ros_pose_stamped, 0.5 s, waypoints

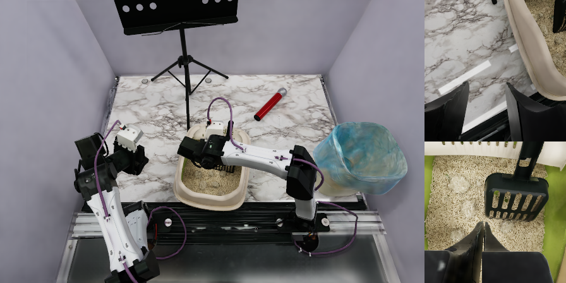R 232 38 134, 66 -10 -75, -9 -99 5, 2. L 179 288 235, 72 -39 -57, -47 -88 0, 47. Camera -161 42 950, 48 0 -88, 0 -100 0
right_pose: {position: {x: 0.2325, y: 0.0385, z: 0.1345}, orientation: {x: 0.934, y: -0.033, z: 0.354, w: 0.039}}
right_gripper: {position: 0.0024}
left_pose: {position: {x: 0.1794, y: 0.2877, z: 0.2349}, orientation: {x: 0.861, y: -0.213, z: 0.447, w: 0.113}}
left_gripper: {position: 0.0468}

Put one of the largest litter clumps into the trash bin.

right_pose: {position: {x: 0.2334, y: 0.0728, z: 0.0909}, orientation: {x: 0.947, y: -0.071, z: 0.306, w: 0.063}}
right_gripper: {position: 0.0455}
left_pose: {position: {x: 0.1791, y: 0.2875, z: 0.2346}, orientation: {x: 0.861, y: -0.213, z: 0.447, w: 0.114}}
left_gripper: {position: 0.0471}
